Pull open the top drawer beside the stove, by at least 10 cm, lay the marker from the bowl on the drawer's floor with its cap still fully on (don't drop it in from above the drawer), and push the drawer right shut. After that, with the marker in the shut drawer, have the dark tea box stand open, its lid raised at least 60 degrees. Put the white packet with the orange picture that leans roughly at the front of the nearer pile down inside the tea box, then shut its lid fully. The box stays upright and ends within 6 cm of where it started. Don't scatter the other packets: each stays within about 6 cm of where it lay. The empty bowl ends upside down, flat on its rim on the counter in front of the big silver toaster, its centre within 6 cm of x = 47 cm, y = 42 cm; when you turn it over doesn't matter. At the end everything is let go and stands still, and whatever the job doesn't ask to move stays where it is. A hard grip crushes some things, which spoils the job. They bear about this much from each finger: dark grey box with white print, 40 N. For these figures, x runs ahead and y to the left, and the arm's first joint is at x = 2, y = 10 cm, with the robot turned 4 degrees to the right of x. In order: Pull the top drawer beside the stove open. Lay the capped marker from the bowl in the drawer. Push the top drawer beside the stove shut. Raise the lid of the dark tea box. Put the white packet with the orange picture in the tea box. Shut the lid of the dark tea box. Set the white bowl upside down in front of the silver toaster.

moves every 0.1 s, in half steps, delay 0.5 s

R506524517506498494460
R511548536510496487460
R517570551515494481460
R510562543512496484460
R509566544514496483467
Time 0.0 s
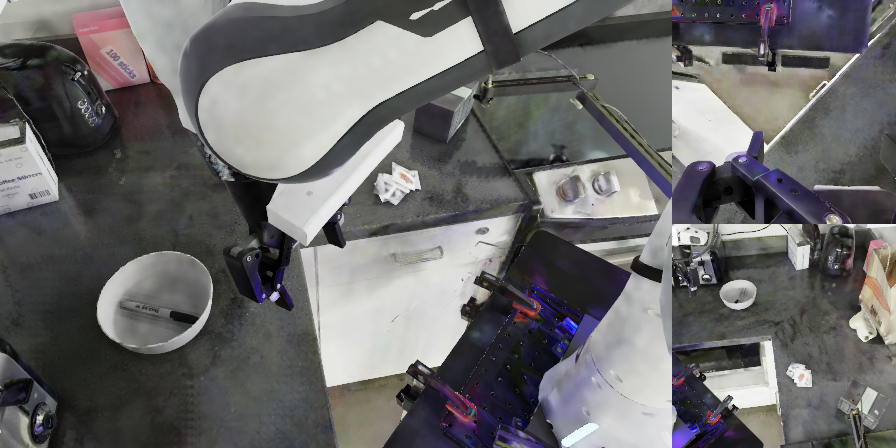C549 R496614332527596492442509419088e588504313

R509568549515496481477
R509572556518496480487
R504556541513498485500
R503558543514498483500
R500560548517496482500
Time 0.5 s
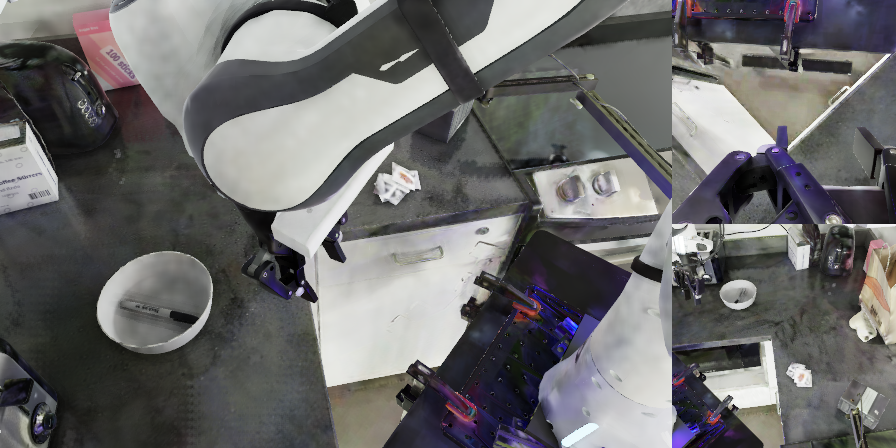C549 R499622338534594498446518418050e581504316

R502568557518496480500
R499556543513498485500
R498560545513498485500
R499564550516498484500
R502570557517496482500
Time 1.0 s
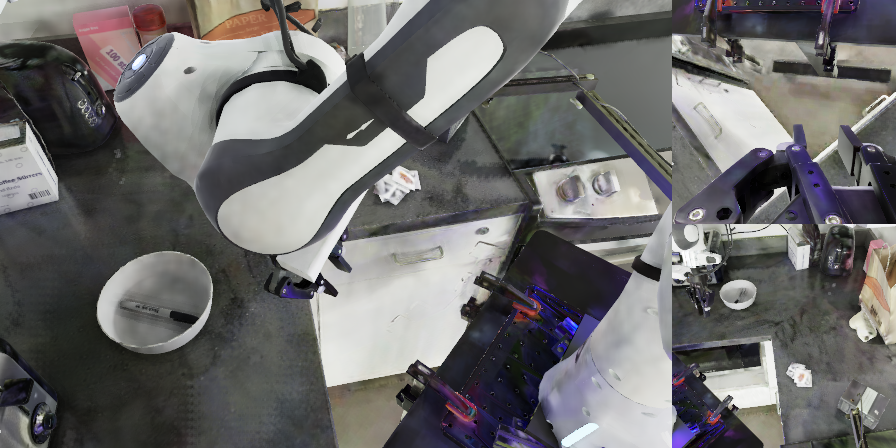C549 R502633345544590507451530418031e571506322

R501558547513498485500
R505560549514498487500
R508562555517498487500
R512568560519498488500
R508554546515500490500
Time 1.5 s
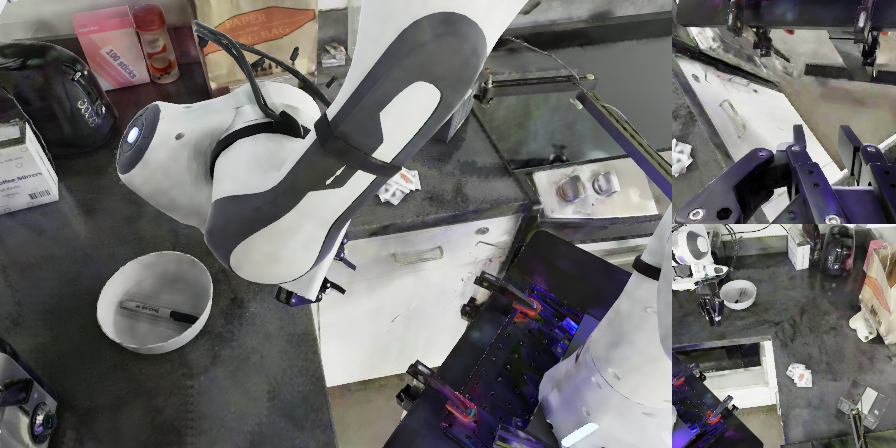C549 R505645355554582518460544420031e559510329

R510558547516500493500
R511560553517498494500
R517568558521498496500
R513554546515498497500
R517556547516500500500
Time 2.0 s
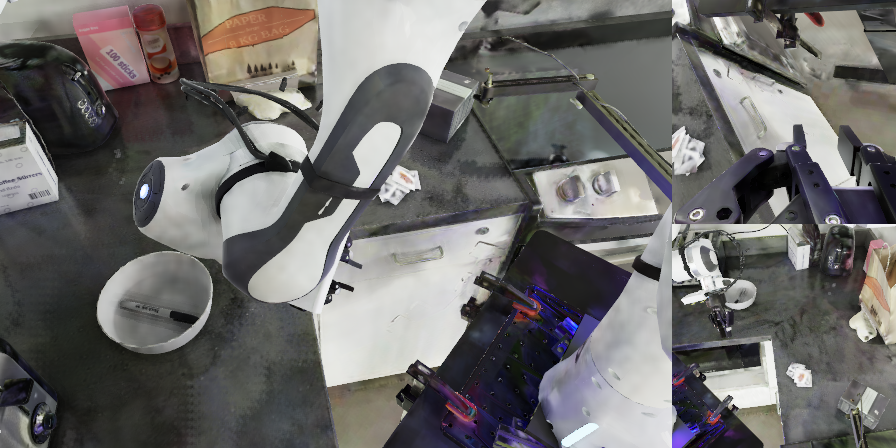C549 R508655363560576526466554423031e549516336

R520556550517500503500
R526562559520500505500
R522550547516500504500
R529552546516500504500
R532554548517498507500
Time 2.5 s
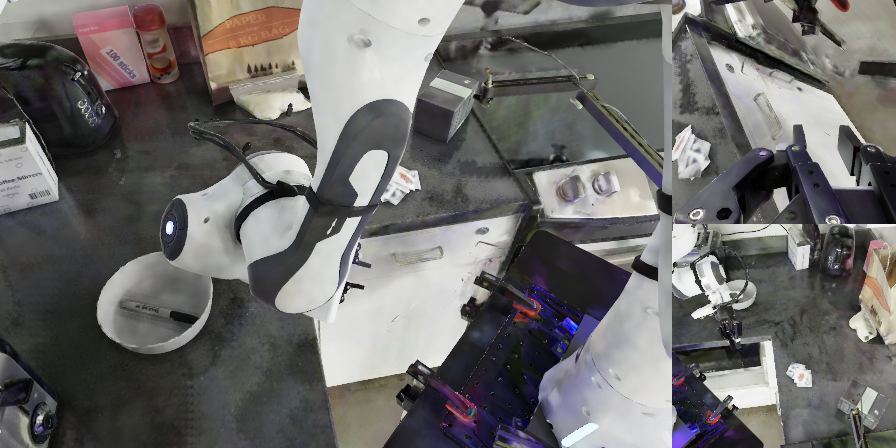C549 R512666371563570533470562427031e541522341

R538560554520498509500
R535546540516500509500
R537548540516500509500
R537550544516500509500
R542558552518498508500
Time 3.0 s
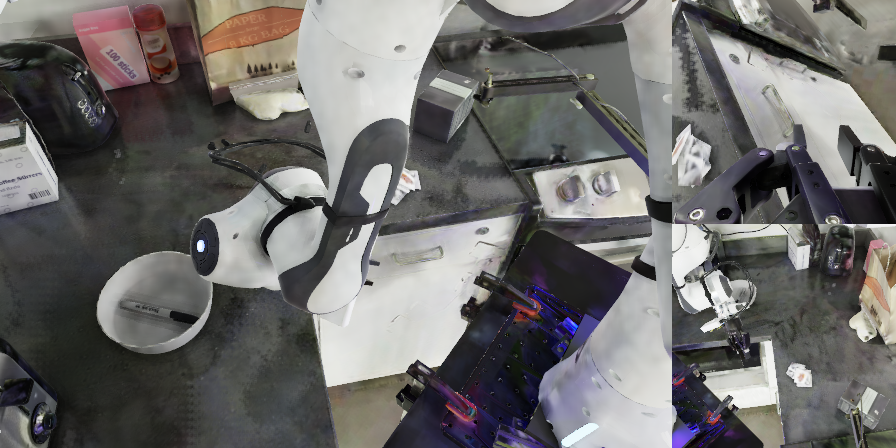C549 R517677381562568540469568433031e536528345

R535546540515500506500
R535552540515498506500
R532554546517498510500
R532558553519496511500
R525550544516498509500
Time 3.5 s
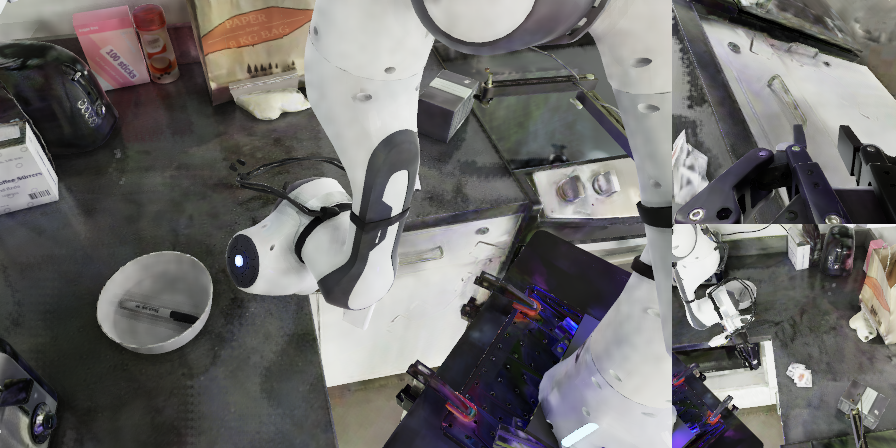C549 R523686389559567546466572439031e533533349

R520548541513496505500
R511544536513494505500
R505540535511492504500
R505536531511492504500
R503530527509492505500
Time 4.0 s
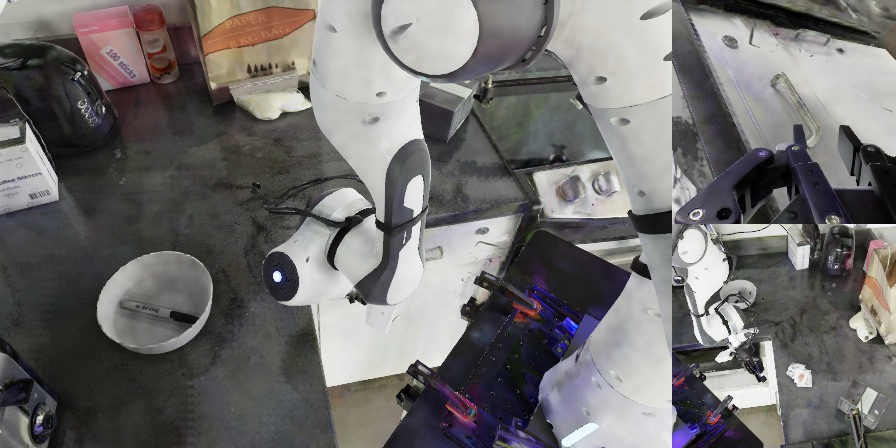C549 R532696398555564553463576446031e528541352

R502526524507492504500
R502522522507494504500
R501520519507496504500
R501518519507496504500
R501518519505494503500
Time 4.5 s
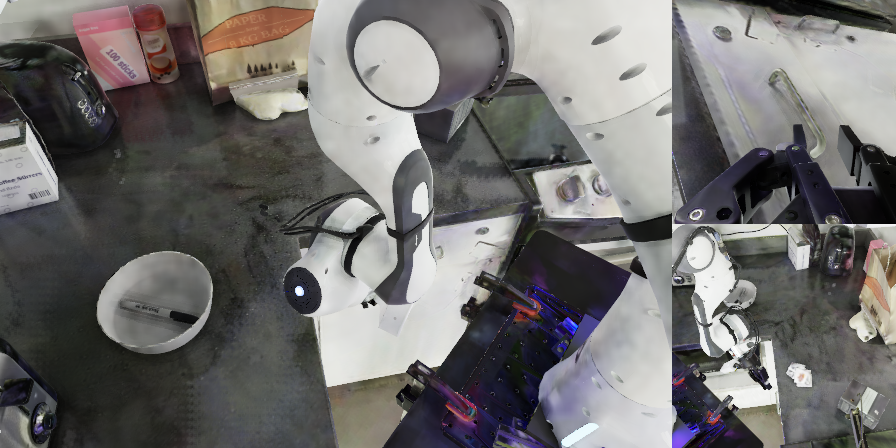C549 R535703403552562559464578450031e525548354

R500514516505496503500
R500510512
R497508510
R496504507
R496504507
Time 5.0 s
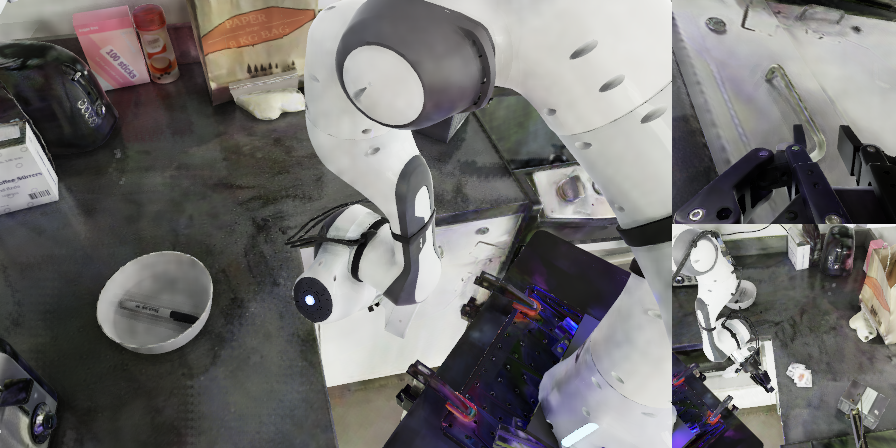C549 R536707406550561562464580451031e523551354

R498502508
R499502506
R500502504
hold
hold
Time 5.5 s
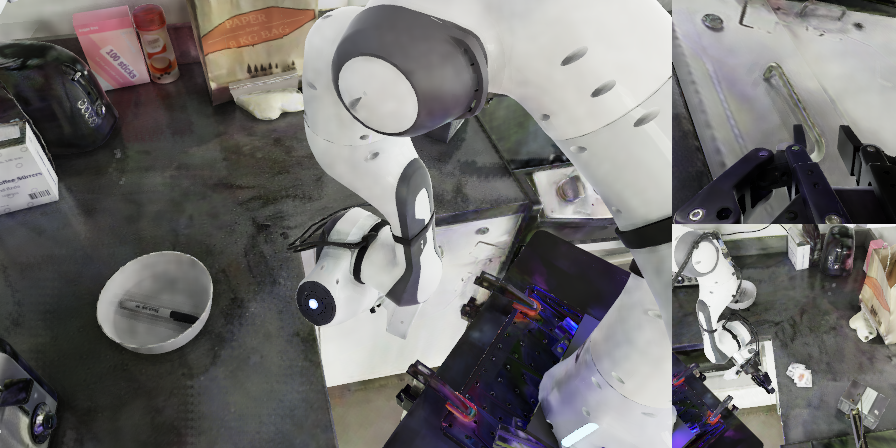C549 R537708407549560563465580452031e522553354

hold
hold
hold
R511508513
R524518527
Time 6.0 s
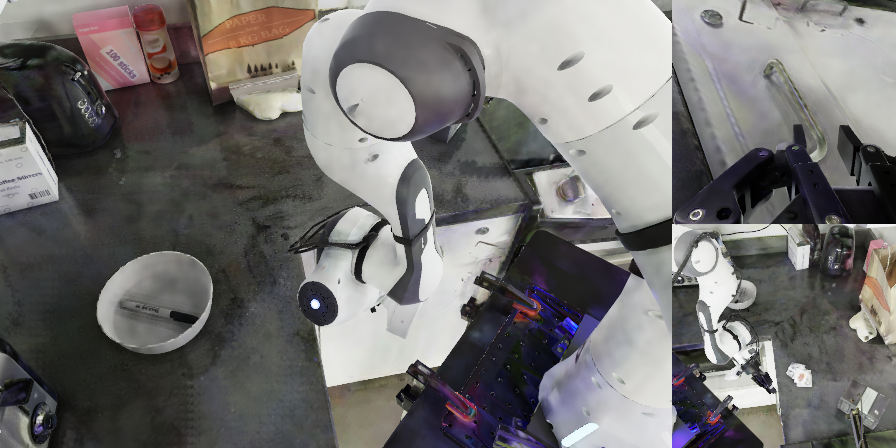C549 R536708408548560564464580452031e521554354

R529526535
R530530533
R519526523
R510518510
R502510504
R500504500
hold
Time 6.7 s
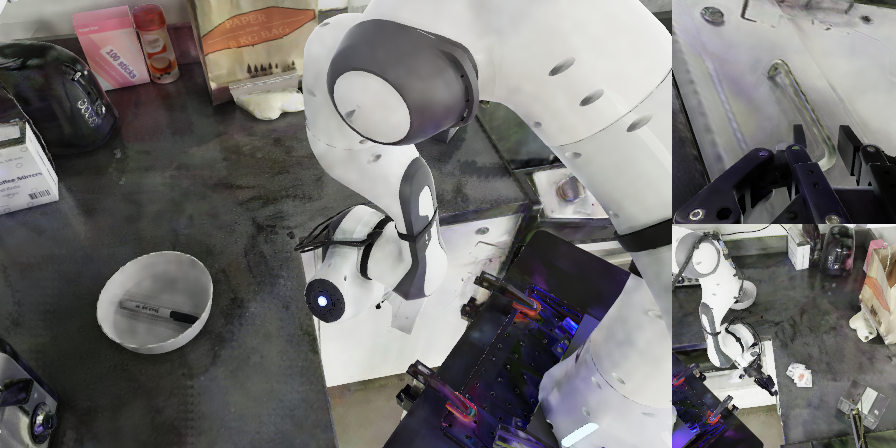C549 R539710411547559565465580452031e521555355

hold
R501502498497500501469
R501502498497500501469
R501500498497500501472
R500496496497502501478
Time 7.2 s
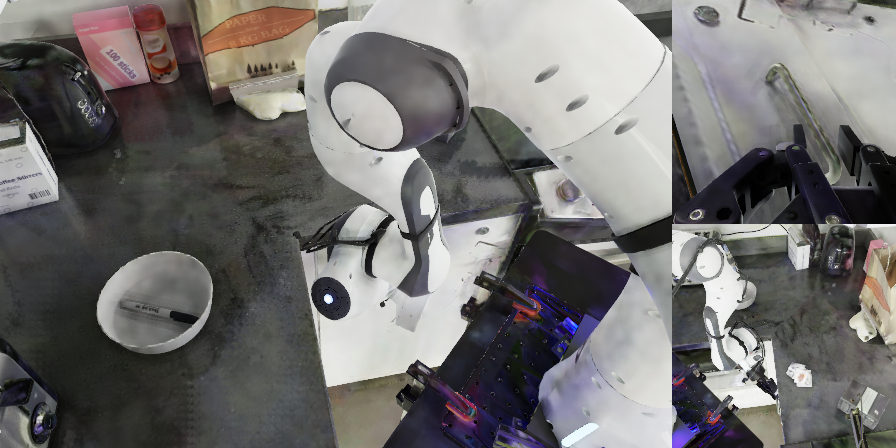C549 R541712413548559565465580452031e521558356

R500496496499502502478
R500496496499502502478
R500496496
R500496496
R500496496
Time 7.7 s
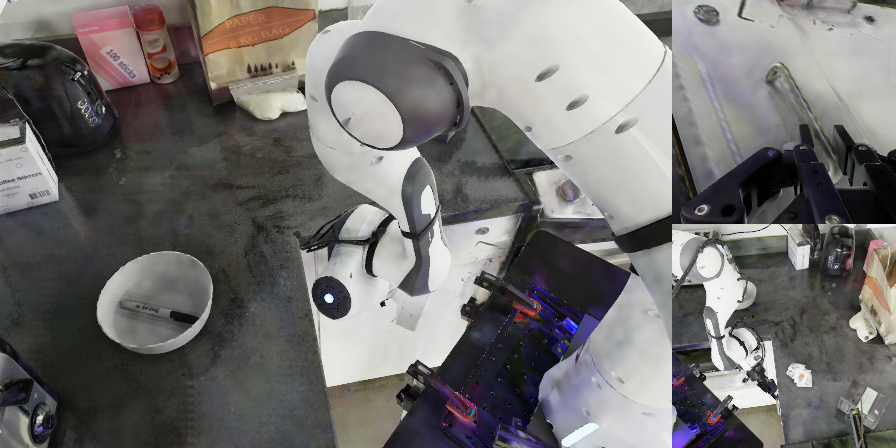C549 R541712413548560565465580452022e521558356

R500496496
R506496469
R511496440
R517496418
R519496402
R520496401
R516496419
R514496432
R512496442
R511496449
R510496450
R509496452
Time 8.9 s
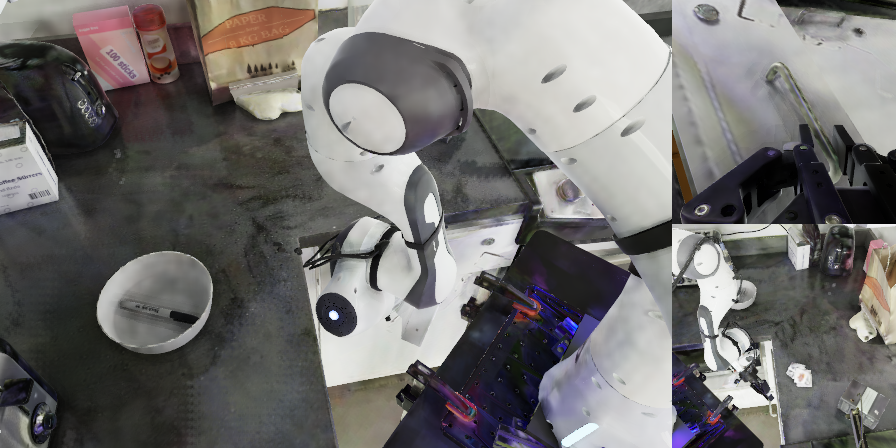C549 R543712405547560565465580451022e520557354

R509496452
R509496452
R511496453
R508496458
R507496463
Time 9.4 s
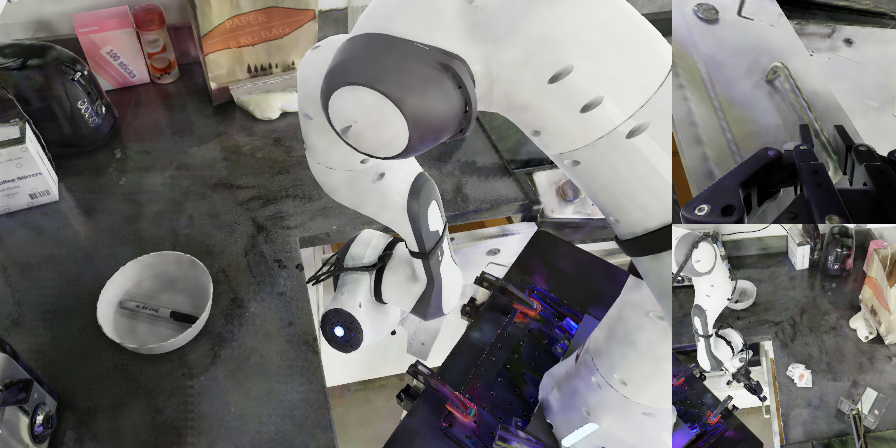C549 R544712399547560565465580451022e519556351

R506496469
R507496472
R506496473
R506496473
R505496475
